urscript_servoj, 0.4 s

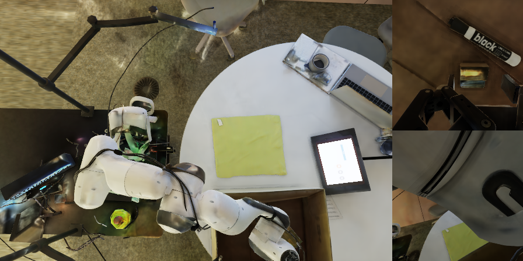R joints -7 60 -18 -75 23 131 106, 689 -256 50, 0 1 -100, 65 -76 -1, 68. Camera 353 -4 1370, -1 18 -98, 100 6 0
servoj([-0.1247, 1.0418, -0.3151, -1.3026, 0.4086, 2.2825, 1.8516])
rq_move(54)

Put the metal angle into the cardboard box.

servoj([-0.0776, 0.7872, -0.3878, -1.3773, 0.3468, 2.0955, 1.8766])
rq_move(52)
